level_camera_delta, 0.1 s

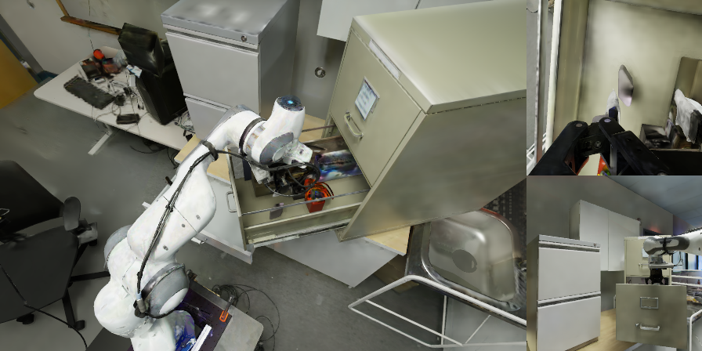R 34 766 477, -7 100 -7, -36 4 93, 52. Camera 1116, 0 82 57, 100 0 0

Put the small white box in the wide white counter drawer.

R519532506500504502501
